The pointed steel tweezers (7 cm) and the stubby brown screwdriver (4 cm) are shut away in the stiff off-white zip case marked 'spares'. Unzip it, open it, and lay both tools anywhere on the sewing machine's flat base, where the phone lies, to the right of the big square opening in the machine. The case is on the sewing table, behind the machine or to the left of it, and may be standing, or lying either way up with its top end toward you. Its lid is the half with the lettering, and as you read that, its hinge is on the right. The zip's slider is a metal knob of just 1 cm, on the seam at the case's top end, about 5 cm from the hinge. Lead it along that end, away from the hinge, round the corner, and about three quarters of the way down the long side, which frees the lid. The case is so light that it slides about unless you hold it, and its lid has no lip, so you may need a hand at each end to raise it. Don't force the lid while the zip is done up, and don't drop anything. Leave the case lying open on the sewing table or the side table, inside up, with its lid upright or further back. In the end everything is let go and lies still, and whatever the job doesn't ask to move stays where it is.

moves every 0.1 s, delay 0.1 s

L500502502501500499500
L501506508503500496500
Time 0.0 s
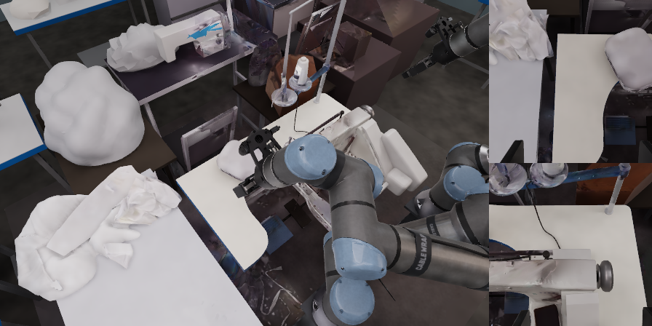C555 R647663466468586541578499562088 L504665351468587538579501562088

L503513518507500492500
L505522529511499485500
L509530542516498479500
L513536553520497472500
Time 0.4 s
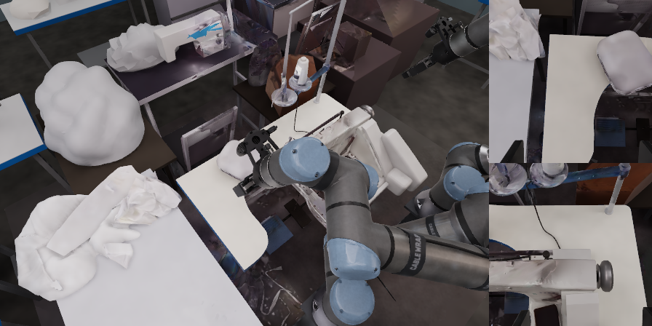C555 R647663466468586541578499562088 L505668356475586544578491562088

L518540562523496465500
L522541570526494458500
L526540575528492452500
L529537578528490446500
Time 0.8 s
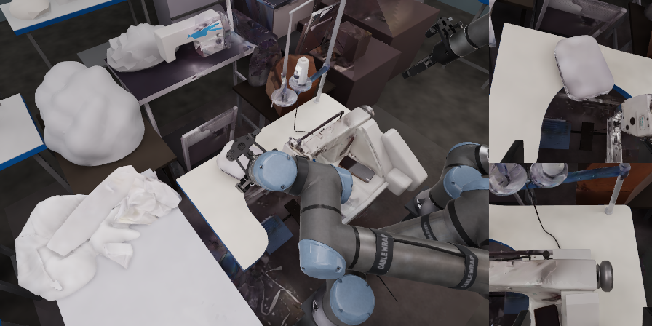C555 R647663466468586541578499562088 L509678371498580560568457559088

L530533579528488440500
L528528577527486435500
L524524574526483431500
L518520570524481427500
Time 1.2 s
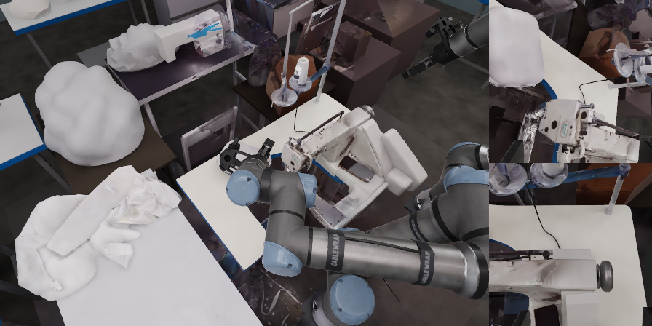C555 R647663466468586541578499562088 L516686390525556579530418549088

L510518564522480425500
L501519558519479423500
L492521551517479423500
L483526544514478423500
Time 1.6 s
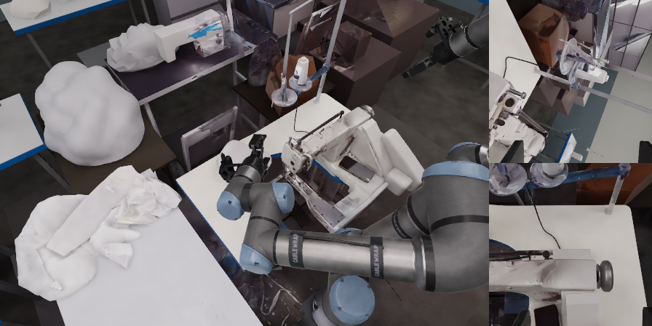C555 R647663466468586541578499562088 L518690406535520591468411532088

L476533536512478424500
L470540529510478427500
L467548522508478431500
L466553515506479435500
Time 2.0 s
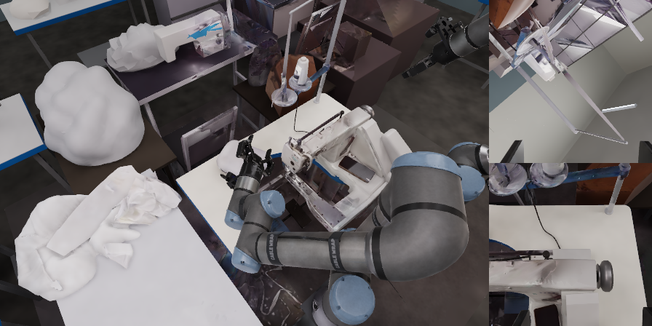C555 R647663466468586541578499562088 L512697414521491597417445513088

L468557509505480440500
L471558504503481446500
L475556500502483453500
L479551497502485461500
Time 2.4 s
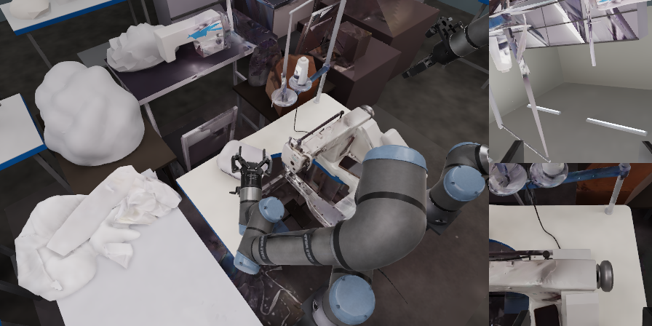C555 R647663466468586541578499562088 L505710416498482598401491496088

L484544496501488469500
L489533496501491478500
L493522497500494486500
L497513498500497492500
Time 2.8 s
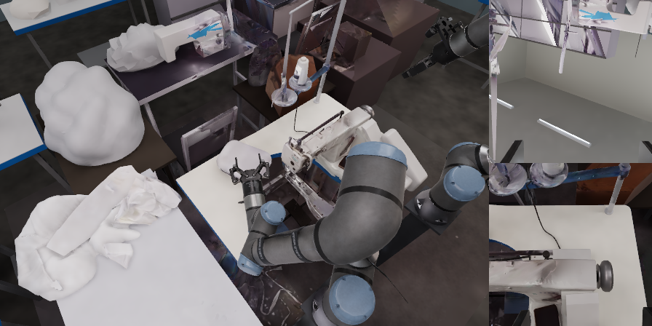C555 R647663466468586541578499562088 L501720415484483597402515486088

L499507499500499496500
L500504500
L500502500
hold
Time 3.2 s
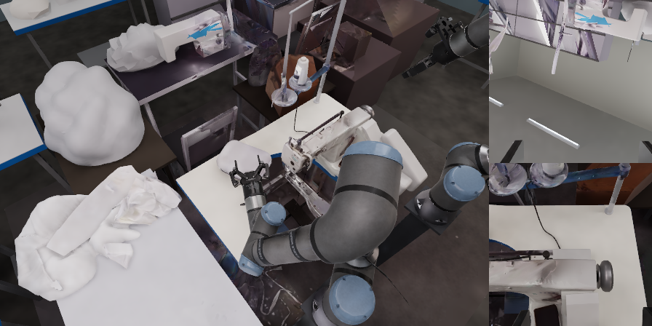C555 R647663466468586541578499562088 L500721415482483597403518485088

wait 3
L500502501500500499500
L499507504501499494500
L498516507502499487500
L497527512503498479500
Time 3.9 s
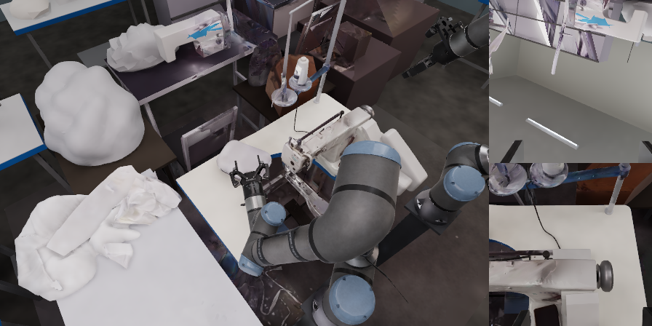C555 R647663466468586541578499562088 L500723416482484597403521485088

L497539516505497471500
L498551519506497464500
L501564521507496457500
L504575521508495452500
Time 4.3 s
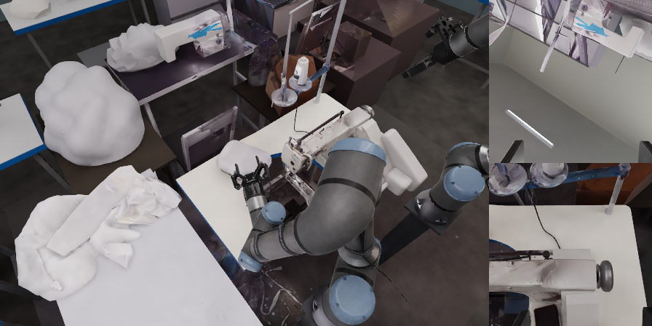C555 R647663466468586541578499562088 L500733420476485596412545485088

L509585519509494449500
L514592516509493447500
L518597512509492447500
L523599507509491448500
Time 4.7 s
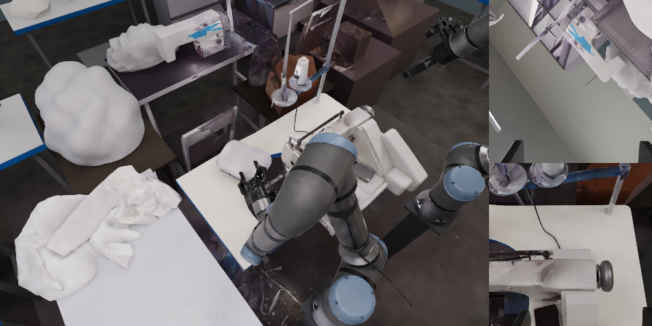C555 R647663466468586541578499562088 L502753424466490593440579486088

L526599501509490451500
L528595496508490454500
L528587492508490459500
L526576489507491465500
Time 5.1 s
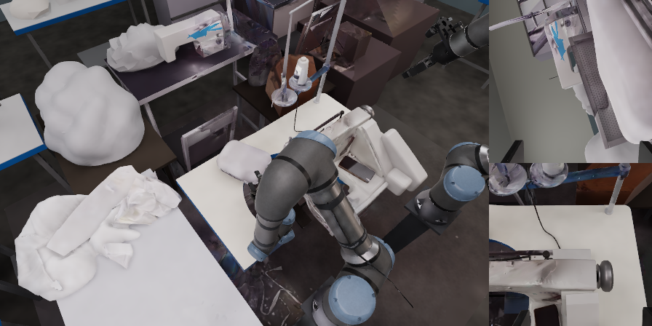C555 R647663466468586541578499562088 L508776425456500590478597489088

L522562489505492472500
L517546491504494480500
L511529494502496487500
L506517496502497493500
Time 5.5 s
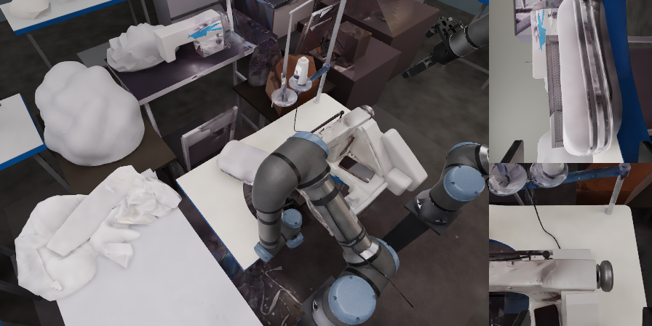C555 R647663466468586541578499562087 L513791422452506587500600493088

L503509498501499496500
L501504499
hold
hold
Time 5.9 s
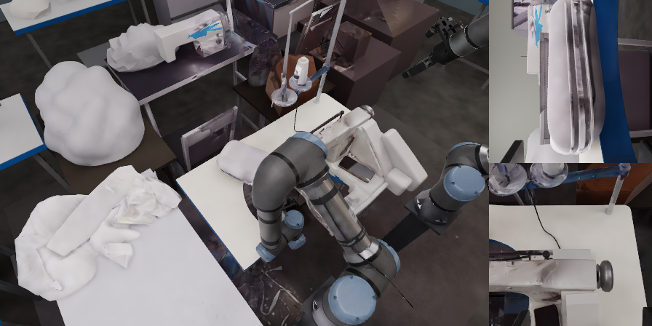C555 R647663466468586541578499562087 L514793422451507587504600494088

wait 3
L496500505
L493500511
L491499516
L490499519
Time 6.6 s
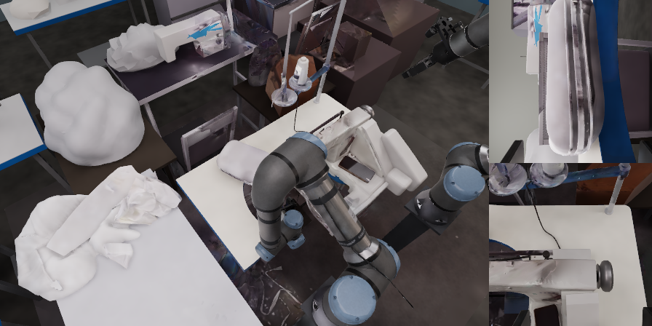C555 R647663466468586541578499562087 L513793423451507587504600494088

L489498521
L489497521
L490497519
L491498518
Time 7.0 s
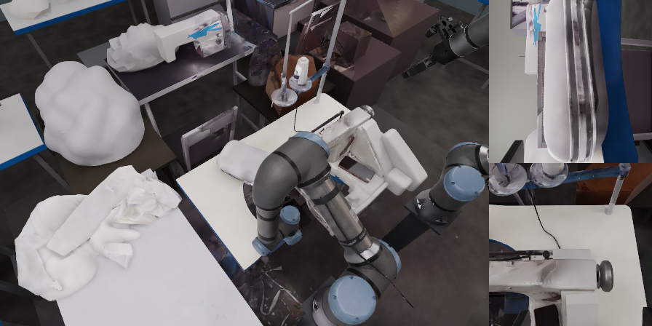C555 R647663466468586541578499562087 L510793428451507587504600494088

L491498517
L492499516
L493499515
L493499513
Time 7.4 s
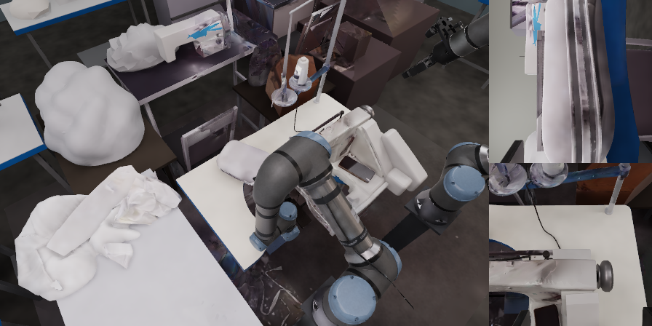C555 R647663466468586541578499562087 L508793431451507587504600494088

L494499512
L495499511
L496500510
L496500509
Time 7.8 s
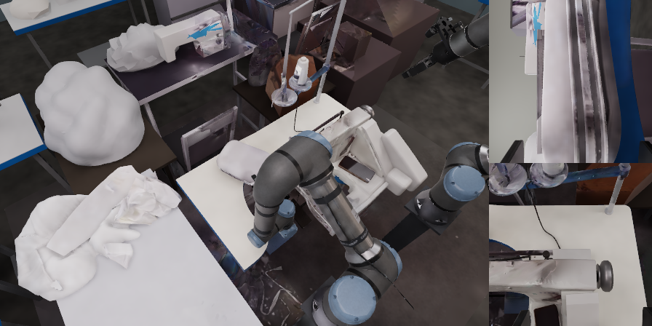C555 R647663466468586541578499562087 L507793434451507587504600494088

L497500508
L497501507
L497501506
L498501505
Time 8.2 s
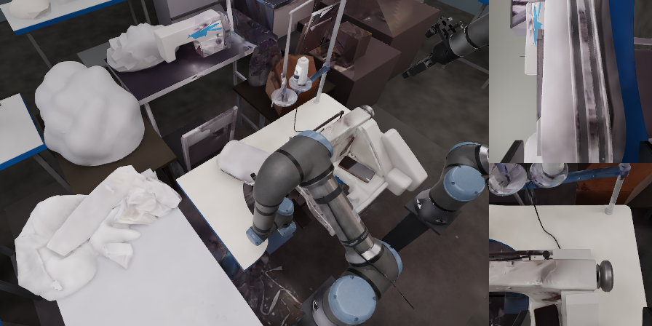C555 R647663466468586541578499562087 L506793436451507587504600494088

L498501505
L499500504
L499500504
L499500504
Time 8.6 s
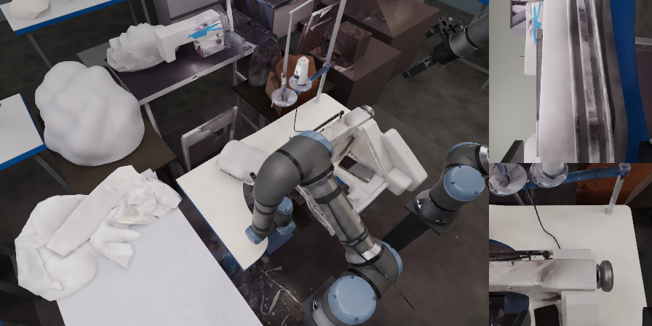C555 R647663466468586541578499562087 L505793437451507587504600494088

L499500504
L499500504
L499501504
L499501504
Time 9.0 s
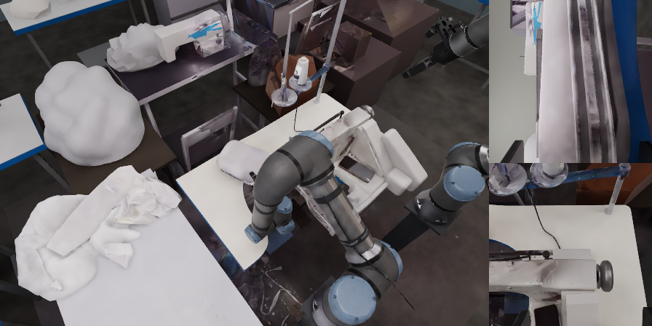C555 R647663466468586541578499562087 L504793438451507587504600494088

L499501504
L499501504
L499500504
L499500503
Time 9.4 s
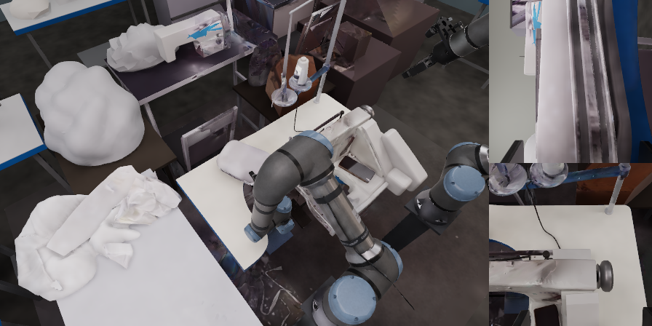C555 R647663466468586541578499562087 L504793439451507587504600494088

L500500502500500500460
L500500501500500500460
L501500501500500500460
hold
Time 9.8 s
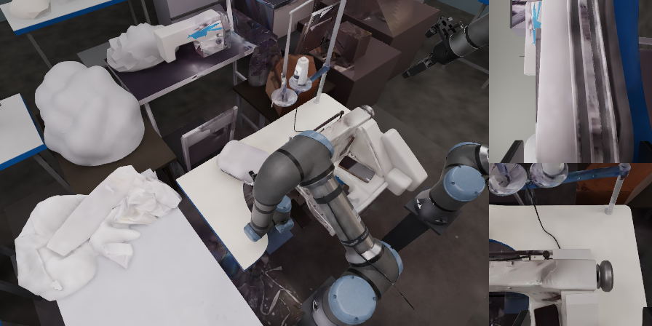C555 R647663466468586541578499562087 L504793439451507587504600494080

L501500500500500500460
L500500500500500500460
L500500500500500500460
L500500500500500500460
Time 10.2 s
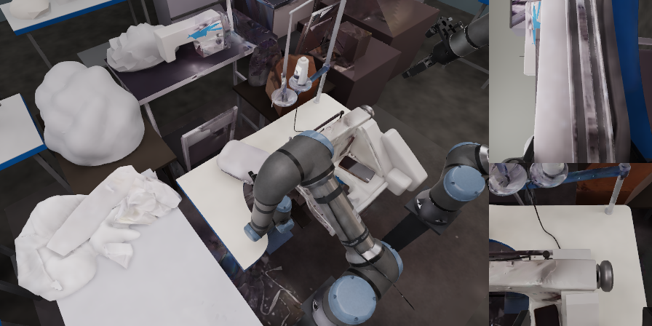C555 R647663466468586541578499562087 L504793439451507587504600494064

L500500500500500500460
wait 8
L500495500
L500490500
L499484500497501500490
L499479500495502499490
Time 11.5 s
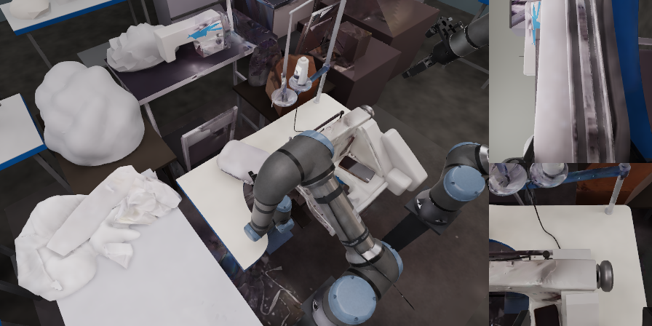C555 R647663466468586541578499562087 L504793439451508587504600494064

L498476500493503498490
L497475499491504498490
L498480499493503498490
L497479499492503498490
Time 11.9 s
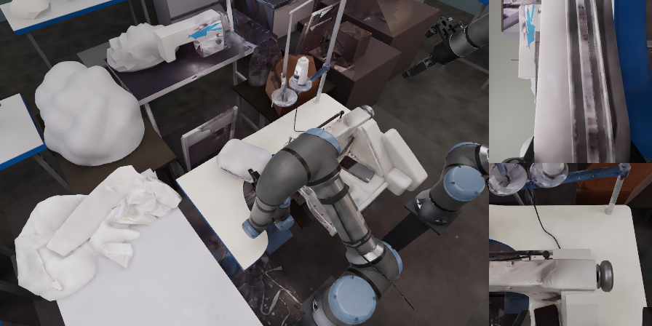C555 R647663466468586541578499562087 L504788439453514587506599487064

L497479498492503498490
L496477498491504498490
L496475498490504498490
L496480499493504498490
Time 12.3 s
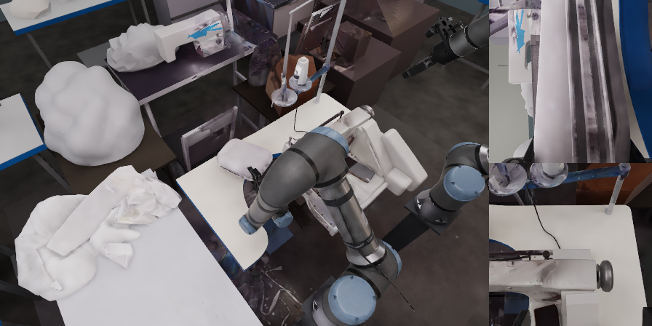C555 R647663466468586541578499562087 L503783439456521587507598480064

L497485499495503499490
L498490500497501500490
L498494500
L499496501
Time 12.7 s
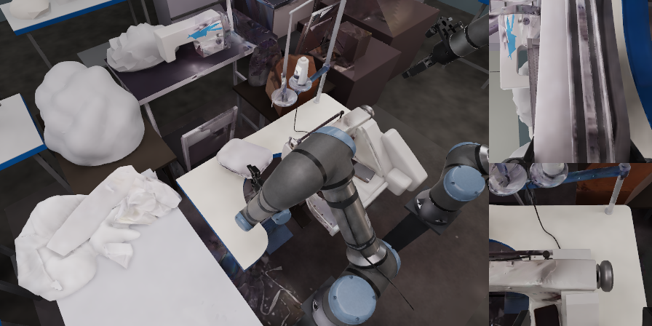C555 R647663466468586541578499562087 L503780439458526587508597475064

L499496501
L499497501
L500498501
hold
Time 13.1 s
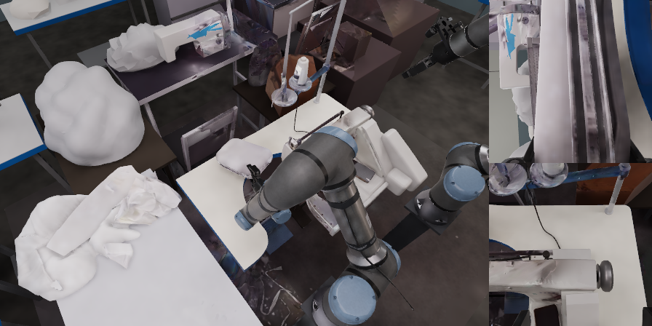C555 R647663466468586541578499562087 L503780439458526587507597475064

hold
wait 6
L499496498497502499490
L497490497495503498490
L496484496492504498490
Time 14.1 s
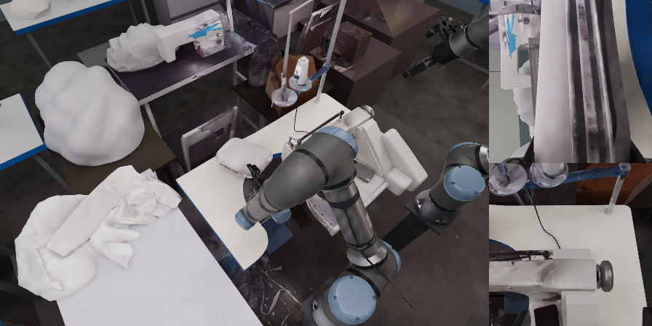C555 R647663466468586541578499562087 L503780439459527587508596474064

L494479497491504498490
L493477496490505498490
L492477495489506498490
L492477494488507498490
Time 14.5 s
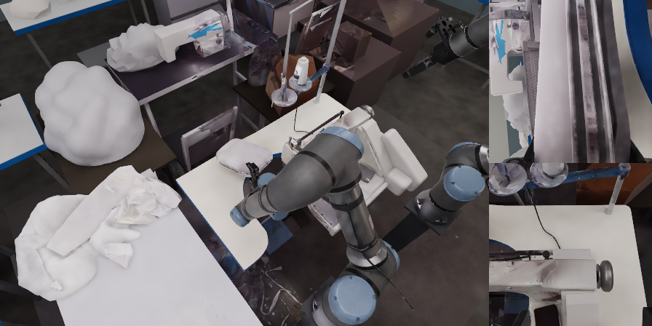C555 R647663466468586541578499562087 L502775438463534586508594466064

L492479495489506498490
L492479494489508498490
L491479494489510499490
L491478493488512499490
